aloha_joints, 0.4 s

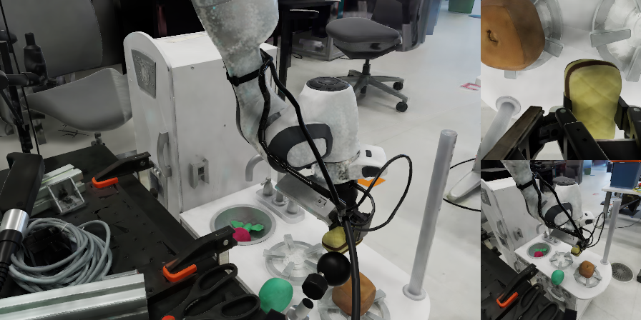R joints 4 72 -6 -87 16 171 -15, 677 -43 96, 20 -4 -98, -4 100 -5, 42. Camera 125 -512 663, 48 73 -49, 84 -54 0
[0.068, 1.260, -0.110, -1.521, 0.273, 2.982, -0.266, 0.48]

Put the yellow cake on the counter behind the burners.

[0.025, 1.491, -0.115, -1.162, 0.198, 2.879, -0.340, 0.02]
